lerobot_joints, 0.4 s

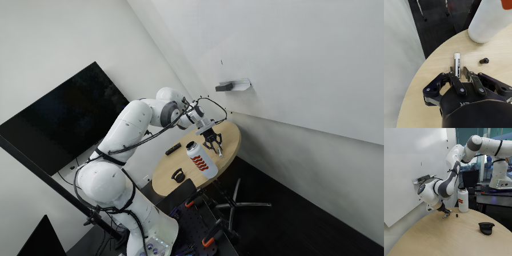R joints 25 72 32 -69 -44 104 -5, 450 410 21, -15 -43 -89, -95 32 1, 36. Camera 251 -608 654, 13 92 -36, 78 -32 -54
{"j1.pos": 25.2, "j2.pos": 72.5, "j3.pos": 31.9, "j4.pos": -69.4, "j5.pos": -43.5, "j6.pos": 103.8, "j7.pos": -5.5, "grip.pos": 42}

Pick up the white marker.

{"j1.pos": 24.5, "j2.pos": 72.1, "j3.pos": 31.9, "j4.pos": -70.9, "j5.pos": -43.8, "j6.pos": 106.1, "j7.pos": -3.7, "grip.pos": 42}
